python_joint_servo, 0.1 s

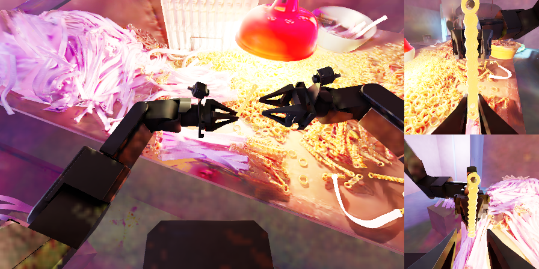R joints -32 43 41 -80 -39 68 -13, 494 -127 239, 0 100 -1, 100 0 0, 37. L joints 24 -13 -30 78 30 -65 -10, 494 -56 200, 0 -100 -3, -100 0 0, 13. Torso joints 70. Base. Camera 219 27 577, 50 0 -86, -1 -100 0
right.servo_j([-0.550, 0.746, 0.711, -1.401, -0.680, 1.192, -0.230])
right.gripper.move(0.037)
left.servo_j([0.425, -0.226, -0.517, 1.354, 0.524, -1.128, -0.178])
left.gripper.move(0.013)
torso.move(0.070)
base.move(0.000, 0.000, 0.000)

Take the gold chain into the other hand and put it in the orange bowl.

right.servo_j([-0.557, 0.731, 0.727, -1.411, -0.698, 1.169, -0.202])
right.gripper.move(0.038)
left.gripper.move(0.000)
